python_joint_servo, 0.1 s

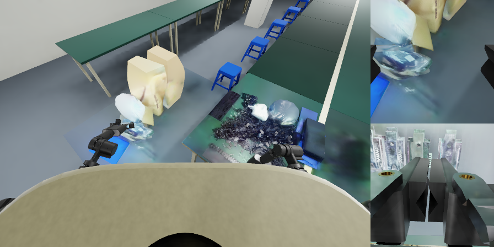R joints -100 67 95 -91 26 87 35, 317 -430 25, -6 5 -100, -64 -77 0, 1. L joints -81 -91 104 -100 20 45 -20, 608 416 186, 75 2 -66, 1 -100 -3, 78. Torso joints 309. Base. Camera 120 0 935, 54 0 -84, 0 -100 0
right.servo_j([-1.748, 1.173, 1.653, -1.593, 0.455, 1.511, 0.616])
right.gripper.move(0.001)
left.servo_j([-1.413, -1.583, 1.817, -1.751, 0.341, 0.784, -0.354])
left.gripper.move(0.078)
torso.move(0.309)
base.move(0.000, 0.000, 0.000)

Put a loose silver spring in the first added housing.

right.servo_j([-1.743, 1.177, 1.650, -1.588, 0.450, 1.509, 0.616])
right.gripper.move(0.000)
